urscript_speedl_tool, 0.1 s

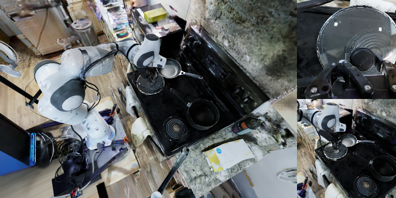R 16 810 583, 0 100 -3, -50 3 87, 53. Camera 1045, 0 89 46, 100 0 0

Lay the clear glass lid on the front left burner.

speedl(in_tool([-0.010, 0.073, 0.049, -0.03, 0.01, -0.05]), a=5)
rq_move(219)
